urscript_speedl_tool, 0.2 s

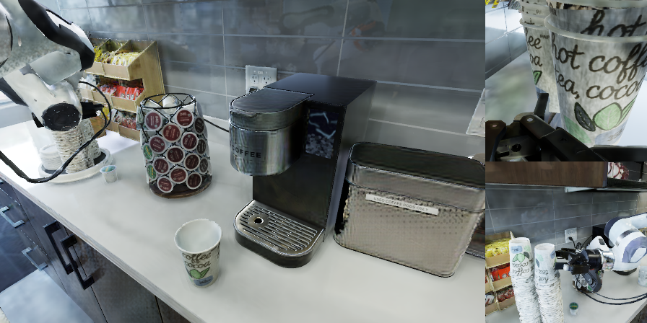R -561 112 785, -58 -18 80, -81 0 -59, 87. Camera 474, -1 48 88, 100 2 0

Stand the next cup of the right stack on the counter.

speedl(in_tool([0.003, 0.001, 0.033, 0.00, 0.00, 0.00]), a=5)
rq_move(1)
